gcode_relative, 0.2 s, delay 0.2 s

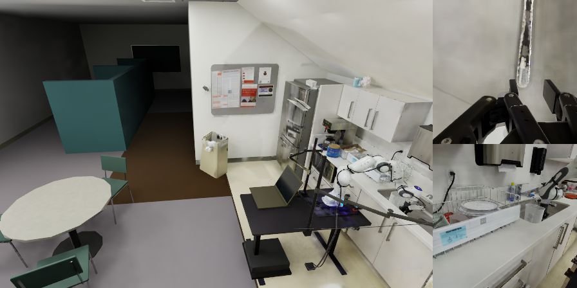R 596 -231 47, 1 7 -100, -98 21 0, 36. Camera -1537 -1760 1689, 11 90 -43, 99 -13 0

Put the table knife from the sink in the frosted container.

G91 G1 X0.0 Y0.3 Z-0.9 A0.0 B0.0 C0.0 S35.9
